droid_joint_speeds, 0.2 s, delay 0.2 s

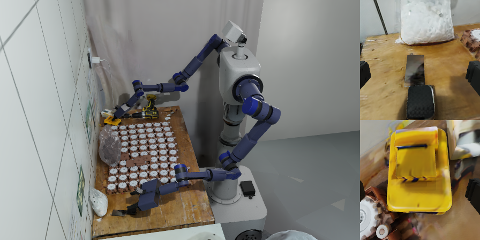R joints -51 91 66 -66 -13 73 56, 744 -245 65, 61 -23 -76, -49 -86 -14, 81. L joints 63 94 -111 -88 -20 57 36, 633 536 89, 88 -15 -45, -17 -98 -1, 81. Camera 515 1619 1291, -9 -82 -56, -99 11 0

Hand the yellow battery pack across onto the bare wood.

[0.07, 0.03, 0.04, 0.29, -0.02, -0.22, 0.02, 0.01, 0.00, 0.00, 0.00, 0.00, 0.00, 0.00, 0.00, 0.00]
